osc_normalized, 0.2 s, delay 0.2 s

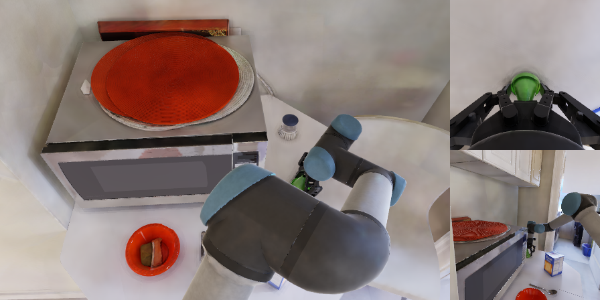R 727 -148 17, -5 24 -97, -97 -24 -1, 64. Camera 129 -9 912, 61 11 -78, 18 -98 -1

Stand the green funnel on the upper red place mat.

[-0.001, -0.001, 0.039, 0.000, 0.000, 0.000, 0.43]
